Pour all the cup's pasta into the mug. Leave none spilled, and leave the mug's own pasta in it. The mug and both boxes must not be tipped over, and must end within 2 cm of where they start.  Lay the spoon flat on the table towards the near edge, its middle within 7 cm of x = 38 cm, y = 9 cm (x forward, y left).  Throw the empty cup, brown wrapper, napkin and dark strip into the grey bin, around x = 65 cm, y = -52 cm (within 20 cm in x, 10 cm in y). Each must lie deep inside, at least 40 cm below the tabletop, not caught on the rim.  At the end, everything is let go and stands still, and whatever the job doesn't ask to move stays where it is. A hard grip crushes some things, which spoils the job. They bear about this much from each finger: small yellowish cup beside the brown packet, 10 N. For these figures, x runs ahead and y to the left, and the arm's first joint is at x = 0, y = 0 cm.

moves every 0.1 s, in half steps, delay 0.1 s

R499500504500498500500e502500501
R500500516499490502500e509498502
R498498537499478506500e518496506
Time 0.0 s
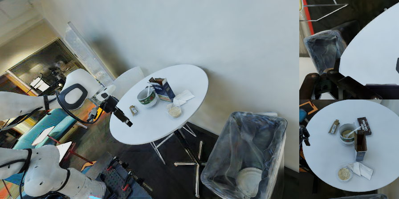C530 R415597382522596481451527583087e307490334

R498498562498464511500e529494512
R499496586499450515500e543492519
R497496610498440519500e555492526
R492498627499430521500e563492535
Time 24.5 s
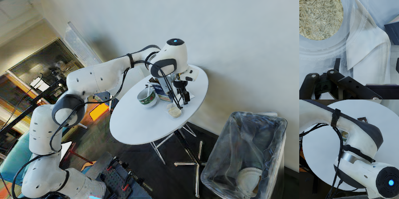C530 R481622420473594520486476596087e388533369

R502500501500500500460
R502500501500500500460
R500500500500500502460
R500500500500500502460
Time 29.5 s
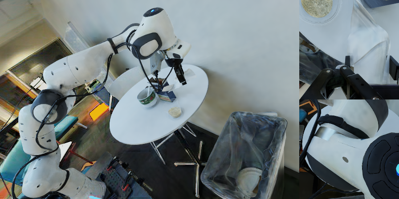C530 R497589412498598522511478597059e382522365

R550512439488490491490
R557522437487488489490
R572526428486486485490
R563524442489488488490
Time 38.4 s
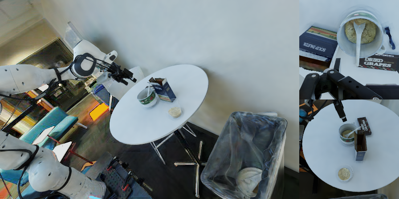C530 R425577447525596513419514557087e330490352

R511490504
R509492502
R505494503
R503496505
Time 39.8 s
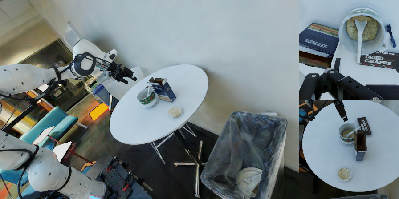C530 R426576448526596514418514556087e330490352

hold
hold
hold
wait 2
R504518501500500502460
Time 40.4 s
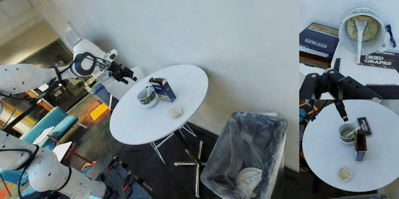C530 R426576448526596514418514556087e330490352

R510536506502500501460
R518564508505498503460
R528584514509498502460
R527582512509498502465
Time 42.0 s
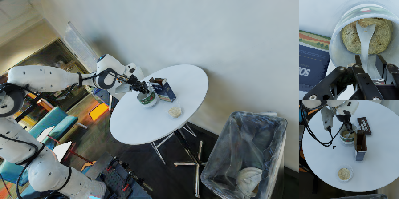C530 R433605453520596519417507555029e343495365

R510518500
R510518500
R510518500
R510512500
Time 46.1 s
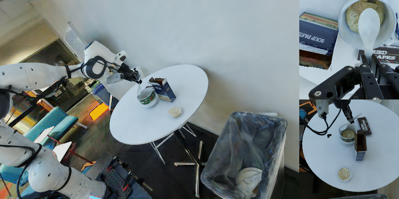C530 R434582453523595523417507555011e337492357

R509498504
R509500504
R512498506
R512498506
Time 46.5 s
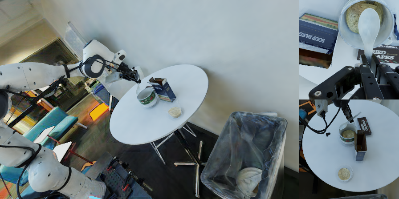C530 R433581453522595522416506555011e336492357

R512500506
R509502502
R506502501
hold
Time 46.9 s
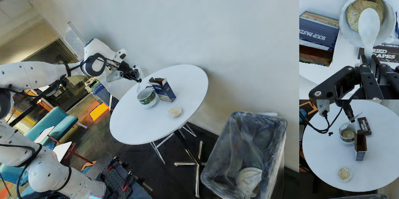C530 R435582453522595521416507554011e337492358

hold
R497498497
R497498497
R497498497
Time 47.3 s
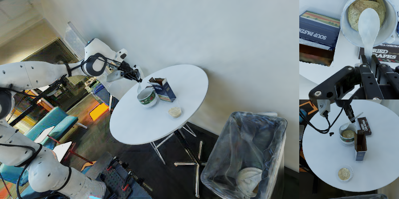C530 R435582454522595521416507554011e338492359

R497498497
R498498499
R498498499
R498498499
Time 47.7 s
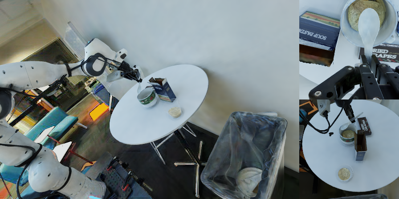C530 R435582453522595521417507555011e338492358

R477502491495498503490
R457508483489496507490
R433512475484494510490
R411514471482492510490
R412516473484492510490
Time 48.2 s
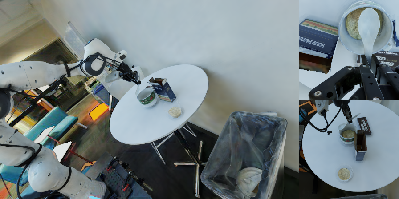C530 R430583450517597514415507553011e336492358

R405518471482492510490
R402520465480492511490
R402520465480490511490
R397522464482490510490
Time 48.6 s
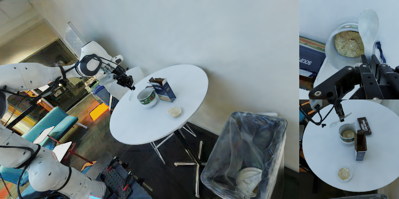C530 R417586446511599504413508549011e333491355

R397522464482490510490
R399522464481492508490
R399526464481492508490
R399532464482492510490
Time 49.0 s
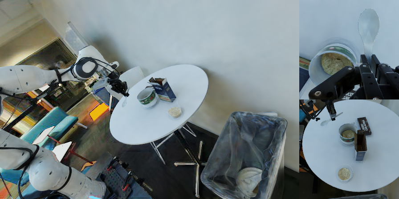C530 R404589441505600494411507544011e329490353

R403534463482492510490
R406542464478490511490
R410548465476490514490
R415550470476490514490
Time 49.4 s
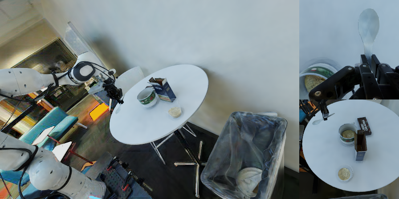C530 R391594436499598483408506540011e327490353

R422562475476490514490
R430574479476488514490
R441576485478490513490
R450580489478490513490
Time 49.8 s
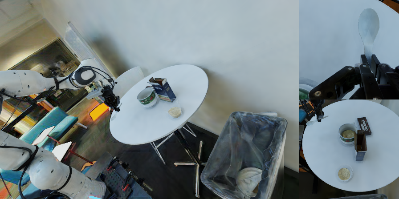C530 R380603431494595471406505535011e328490355

R459574493482492510490
R467564497486494509490
R473556500491496506490
R480548503495496503490
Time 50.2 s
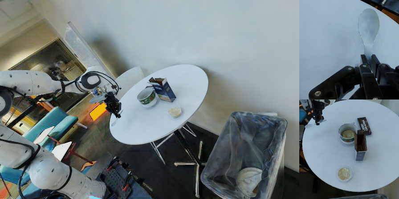C530 R376612429490592463405503532011e331492361

R485542506
R487538507
R490532510
R490530510
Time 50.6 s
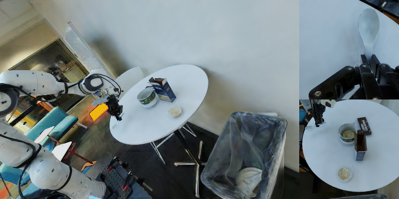C530 R375616428490591460405503531011e333493363

R493530512
R493532512
R492534510
R490530510
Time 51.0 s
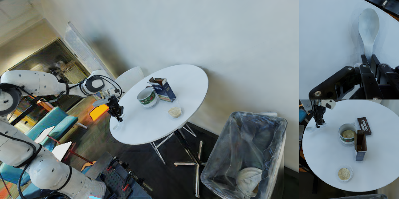C530 R375618428490591460405503531011e334493364

R490524510
R493518512
R493514512
R493514512
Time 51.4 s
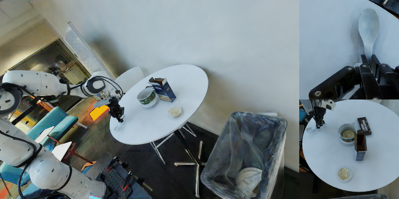C530 R375620428490591461405503531011e334493365

R492512508
R493510506
R497506503
hold
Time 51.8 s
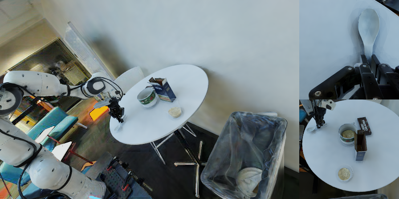C530 R374621430491592462405503530011e334493365

hold
hold
hold
R500498500500502500521
R502498500500502500521
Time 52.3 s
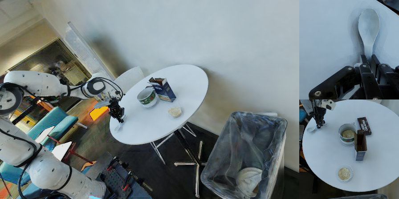C530 R374621430491592462405503530011e334494365

R500498500500500500521
R500498500500500500512
hold
hold
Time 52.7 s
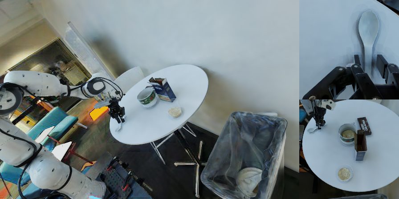C530 R374621430491592462405503530032e334493365

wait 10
R500476500502500501500
R502456500504498501500
R505420505506496501500
R507392511507492503500
R519398530507490503500
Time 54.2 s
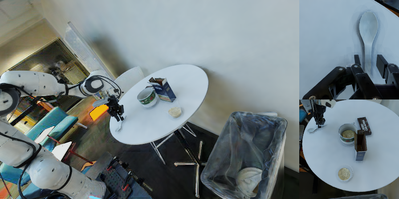C530 R375614431493593464405504530032e332492363

R530414549509488504500
R534440560508488506500
R541470571506490507500
R549490577504490507500
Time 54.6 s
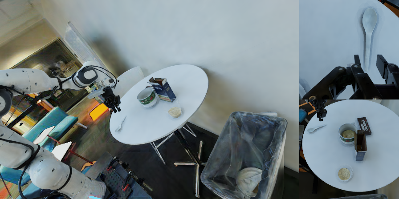C530 R380601438496595469404505526032e331492361

R554504582502490508500
R559510587500490508500
R563510588500490508500
R565508588499490506500
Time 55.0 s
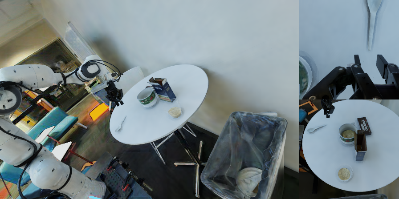C530 R386600450496596472403503524032e336495368

R571508586499490506500
R575508583501488504500
R576510581501488504500
R580512578501488504500
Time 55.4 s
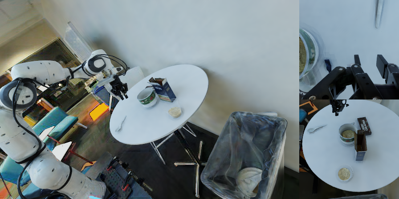C530 R394600462496597475402502521032e343500377

R583512575501488504500
R584514571501488504500
R566514553499490504500
R560516546499492504500
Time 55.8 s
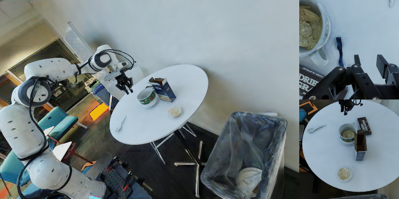C530 R404600472497597477402501519032e349507384

R554514539499492502500
R553512535499490502500
R550512530499490502500
R545512525497492503500
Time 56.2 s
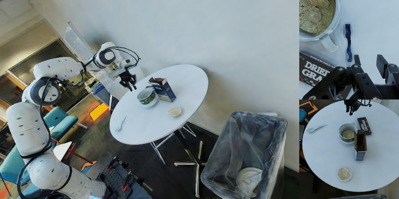C530 R410600477497598478402501517032e352512389

R535514517497492503500
R530514514497492503500
R527514512499492502500
R527512512499492502500
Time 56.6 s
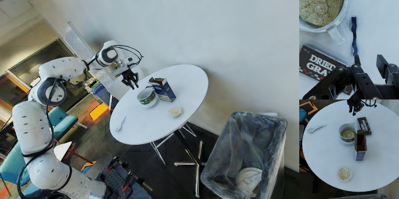C530 R413601479497598479401501516032e355515391

R529512510499494502500
R529512510497494503500
R524512507497494503500
R519512504497494503500
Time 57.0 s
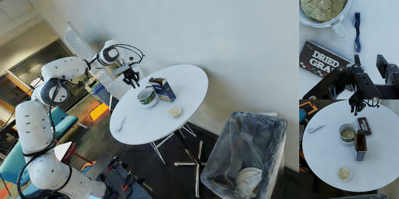C530 R415600481497598479401501516032e356517393

R515514503497492503500
R512512499496492501500
R512512497496494501500
R510512498496494501500
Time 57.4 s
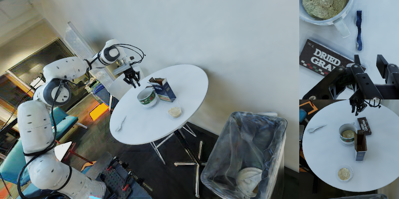C530 R416601481497598479401501516032e357519394

R510510498
R508508500
R504504501
hold
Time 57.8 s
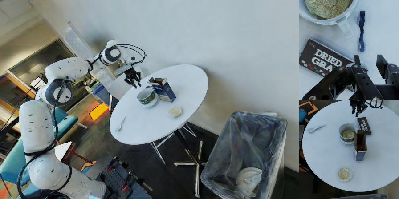C530 R417602481497597477401500513032e357520394

hold
hold
hold
hold
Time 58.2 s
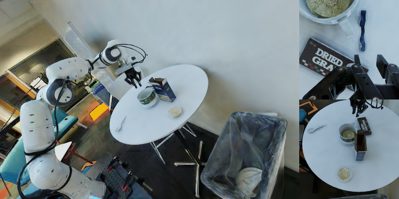C530 R417602482497597477401500513032e358521395

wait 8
R498516492
R497534488
R496556484
R496570484502498500500
R499556488
R500550490
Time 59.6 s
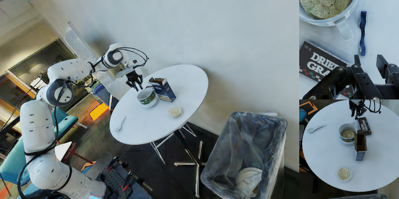C530 R416611479497597476401500513032e358521395

R500542492
R503532493
R503532493
R503528493
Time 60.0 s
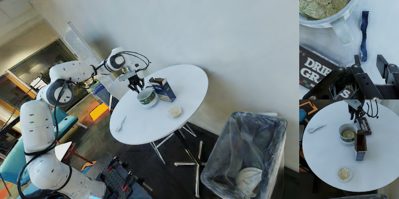C530 R416616478497597476401500512032e358521395

R503528493
R503526495
R503520495
R503518497
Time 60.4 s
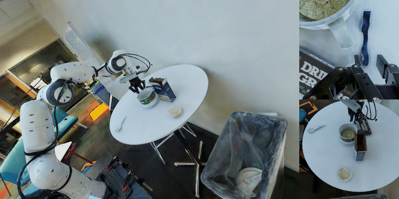C530 R416619477497597476401500512032e358521395

R503518497
R503520497
R503516497
R504512499
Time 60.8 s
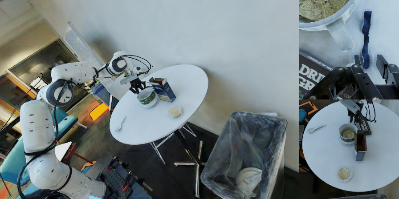C530 R415621477497597476401500512032e358521395

R504508501
R504506501
R504504501
R504504501
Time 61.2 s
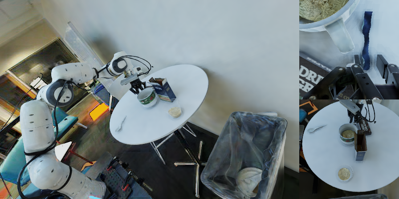C530 R416622477497597476401500512032e358521394

R504504499
hold
hold
R494496501
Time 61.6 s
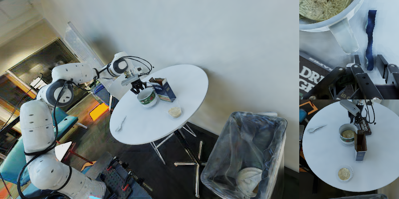C530 R417623476497597477401500512032e358520394

R494496501
R496496501
hold
hold
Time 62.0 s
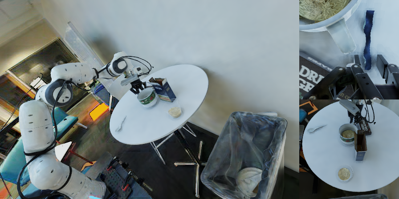C530 R416622477497597478401500512032e358520394

hold
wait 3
R500502502500500500468
R500502502500500500468
R500502502500500500471
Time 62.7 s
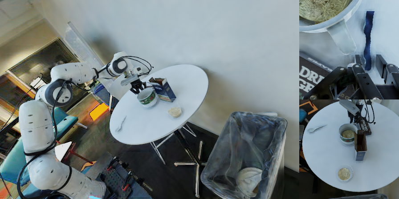C530 R416622477497597478401500512019e358520393

R500502502500500500481
R501482506500502500490
R502462510500502500492
R502426516500502500492
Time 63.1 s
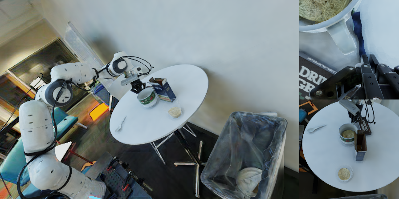C530 R416621477497598478401500512008e358519393

R500394516498502500492
R494368512502504500492
R491354504508508498492
R484352491512512499492
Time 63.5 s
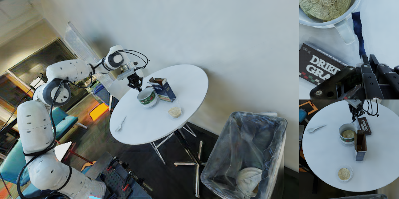C530 R417606479499598480401502513008e356516391

R475352479516516500492
R470356470517518502492
R464364461517520502492
R464382459515518503492
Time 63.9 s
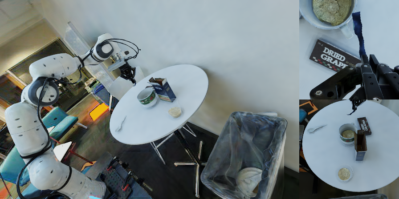C530 R416584477501599489402503519008e351508384

R462400461513516503492
R467438471510512506492
R473472482506508507492
R479496488502506508492
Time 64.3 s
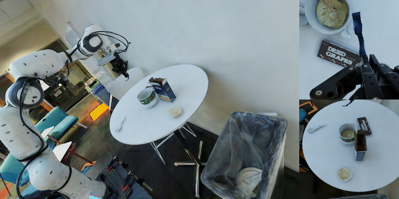C530 R414570473502600495403503524008e347502377

R485506495501504506492
R487506499501504506492
R488502501501504506492
R492498502
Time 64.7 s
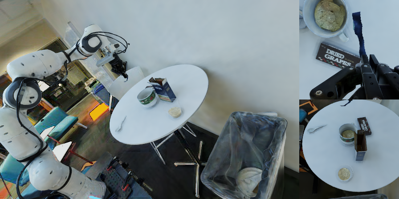C530 R412572473500600494403501525008e346501376

R494496501
R498496499
R498496499
R500496498
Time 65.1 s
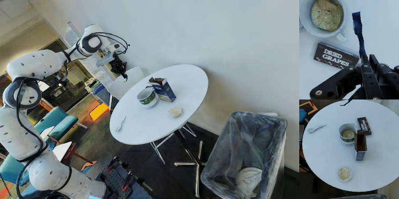C530 R412571473499600495404500526007e346501376

hold
hold
hold
hold
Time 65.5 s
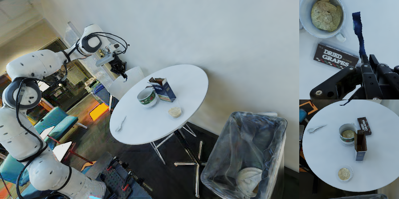C530 R412571473498600495404500526007e346501376

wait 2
R523500495502504500493e506502501
R585500476508514498493e526510498
R674500443516530496493e555520491
R772500396523546493493e588532482
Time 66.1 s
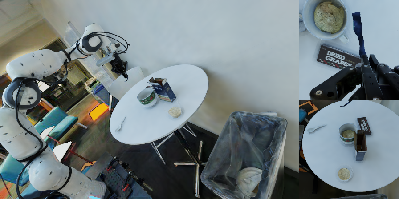C530 R419570469499600496405500532007e349502374

R729506416519538494493e577532488
R774510373522544489493e598544479
R686512424516526490493e572536490
R743508360521538485493e590546471
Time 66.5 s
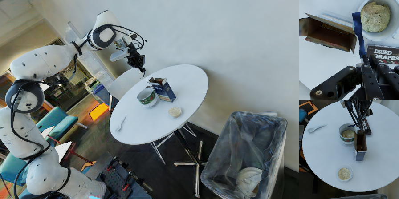C530 R457570448503600506416500555007e359504370

R678506399516526488493e567538480
R738502314518540481493e589548457
R674504365513528485493e567540470
R715502286513538478493e582552446
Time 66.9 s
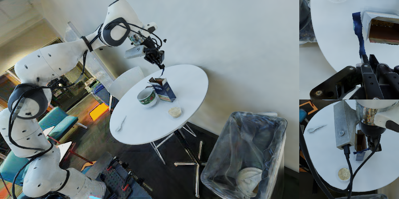C530 R486569423512599511430500571007e368508363

R653506352510524483493e563542463
R678502282512534479493e571552443
R675502244509538477493e572556430
R637502302506528480493e557548446
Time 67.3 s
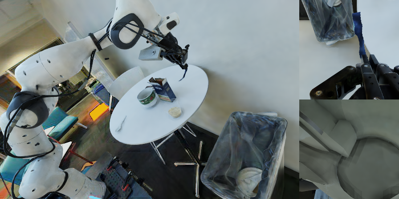C530 R509568390522597513446501584007e376513355

R618504309504524483493e553548445
R586506373503514485493e541540464
R562504432501506487493e530532481
R541506474500500490493
